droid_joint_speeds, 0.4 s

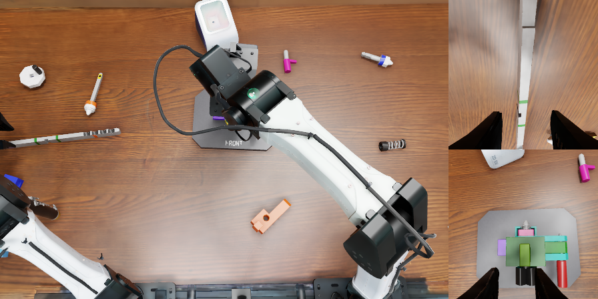R joints 40 112 105 -59 20 41, 396 14 195, 53 0 -85, -8 -100 -5, 27. L joints 45 135 120 -76 17 -54, 359 533 75, 18 -23 -96, 98 16 15, 37. Camera 49 44 896, 31 -1 -95, -2 -100 0

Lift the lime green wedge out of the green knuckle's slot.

[-0.03, 0.05, -0.06, 0.12, -0.02, -0.03, 0.72, 0.00, 0.00, 0.00, 0.00, 0.00, 0.00, 0.64]
